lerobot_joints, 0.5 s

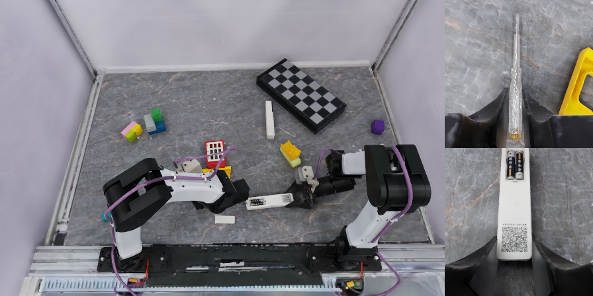R joints -1 99 33 -40 -68 -107, 180 -162 18, -10 93 -37, 99 10 0, 36. L joints -63 106 57 -60 -48 -112, 202 136 27, 56 53 -63, 66 -75 -5, 13. Camera -164 13 955, 49 3 -87, 0 -100 -3
{"right_j1.pos": -0.7, "right_j2.pos": 99.1, "right_j3.pos": 33.0, "right_j4.pos": -40.4, "right_j5.pos": -67.5, "right_j6.pos": -107.2, "right_grip.pos": 43, "left_j1.pos": -63.0, "left_j2.pos": 106.0, "left_j3.pos": 56.9, "left_j4.pos": -60.3, "left_j5.pos": -48.0, "left_j6.pos": -112.0, "left_grip.pos": 16}

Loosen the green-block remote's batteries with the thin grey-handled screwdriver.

{"right_j1.pos": -0.6, "right_j2.pos": 99.2, "right_j3.pos": 33.2, "right_j4.pos": -40.6, "right_j5.pos": -66.3, "right_j6.pos": -106.9, "right_grip.pos": 11, "left_j1.pos": -62.7, "left_j2.pos": 93.8, "left_j3.pos": 65.9, "left_j4.pos": -65.7, "left_j5.pos": -34.1, "left_j6.pos": -96.0, "left_grip.pos": 0}
